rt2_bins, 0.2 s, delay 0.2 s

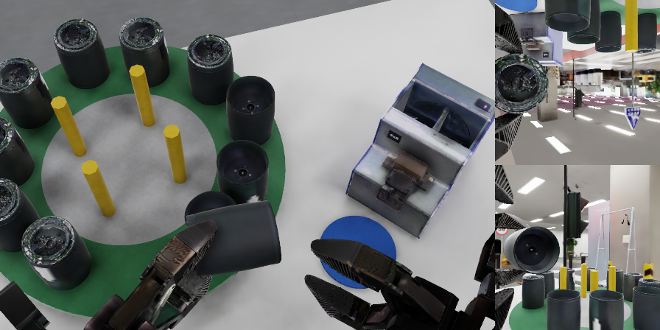R 356 -76 220, 64 77 0, 0 0 -100, 94. L 393 -3 214, 65 -76 -1, 1 -1 100, 69. Camera 122 13 838, 49 -9 -87, -17 -98 0

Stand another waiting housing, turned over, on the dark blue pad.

0 128 128 128 128 128 128 1 128 128 128 128 128 128 131
